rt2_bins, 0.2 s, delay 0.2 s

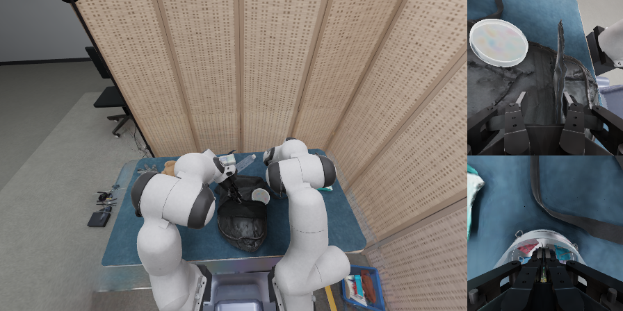R 597 -292 33, 0 0 -100, -26 97 0, 1. L 373 -1 137, -38 -54 -75, -91 5 42, 44. Camera -114 -11 1091, 64 3 -77, 1 -100 -3

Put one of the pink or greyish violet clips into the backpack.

0 128 128 132 126 138 126 211 128 128 128 128 128 128 124
